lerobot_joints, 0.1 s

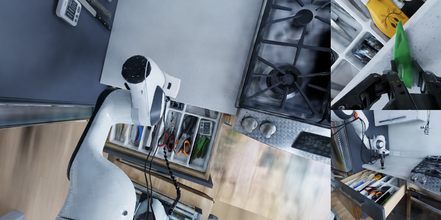R joints 2 26 9 -108 -5 135 56, 622 120 13, -2 1 -100, 69 73 0, 27. Camera 580 -33 663, -7 18 -98, 31 -93 -19
{"j1.pos": 2.0, "j2.pos": 26.0, "j3.pos": 9.3, "j4.pos": -108.0, "j5.pos": -4.6, "j6.pos": 134.8, "j7.pos": 55.7, "grip.pos": 31}

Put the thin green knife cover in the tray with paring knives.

{"j1.pos": 2.2, "j2.pos": 24.4, "j3.pos": 8.9, "j4.pos": -109.2, "j5.pos": -5.3, "j6.pos": 135.0, "j7.pos": 56.2, "grip.pos": 0}
